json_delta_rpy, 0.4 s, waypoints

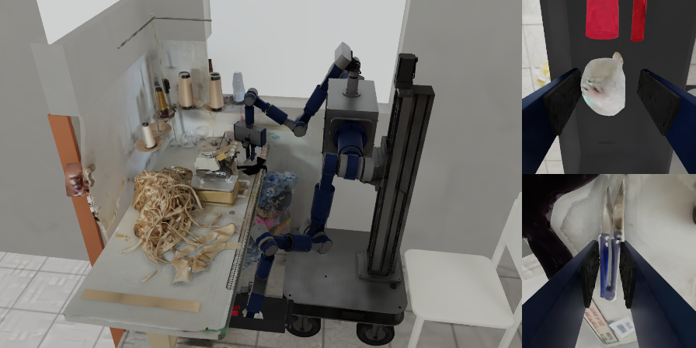R 434 -278 20, -1 1 -100, 93 -37 -1, 18. L 293 588 -51, 21 0 -98, 0 -100 0, 55. Camera 113 1616 1232, 12 -82 -56, -99 -14 0

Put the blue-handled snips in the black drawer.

{"right": {"position": {"x": -0.2, "y": 0.1, "z": 10.0}, "rotation": {"roll": 0.0, "pitch": -0.3, "yaw": 0.0}, "grip": 0.00}, "left": {"position": {"x": -11.8, "y": 0.8, "z": 22.9}, "rotation": {"roll": 0.2, "pitch": -0.3, "yaw": 0.3}, "grip": 0.63}}
